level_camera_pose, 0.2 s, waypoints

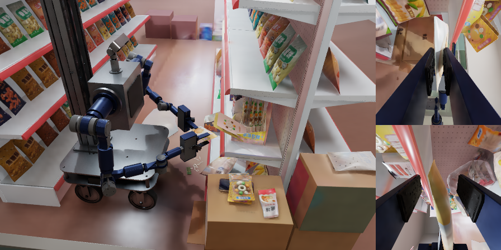R 107 965 1273, 81 2 59, -1 100 -1, 48. L 45 980 1393, 55 1 -84, 2 -100 0, 10. Head 0 48. Camera 1288, 0 56 83, 100 0 0
R527741568581502559499600499048 L511745598555501416502400500010 E500500

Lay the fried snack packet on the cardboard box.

R528741569581501559500600500042 L511745598555501416502400500006 E500501
